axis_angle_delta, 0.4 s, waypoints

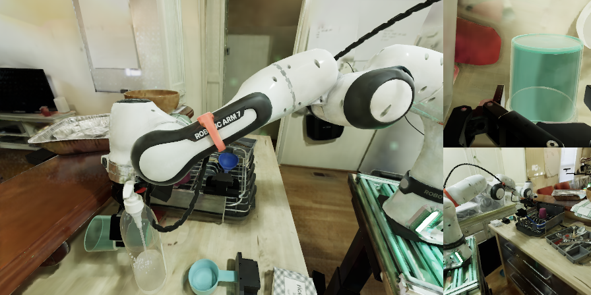R 734 411 44, 9 19 -98, -51 85 12, 85. Camera 385 610 458, 36 -82 -44, -91 -41 3

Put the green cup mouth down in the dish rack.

position: 0.2 0.3 -1.1; rotation: 0.22 -0.90 0.38 1.1; gripper: 8.5
